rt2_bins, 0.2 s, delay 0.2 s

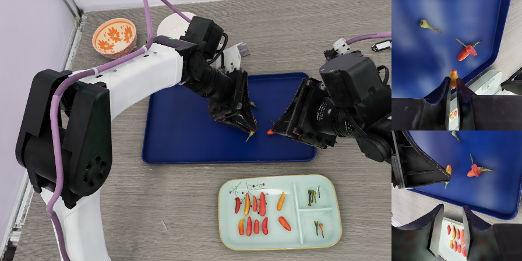R 315 -11 92, 50 54 -67, -1 -77 -63, 27. L 353 58 41, 2 -59 -80, -9 -80 59, 9. Camera 0 0 704, 44 22 -87, 10 -97 -20

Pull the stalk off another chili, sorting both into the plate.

0 128 132 127 128 128 128 174 128 128 127 127 130 133 234
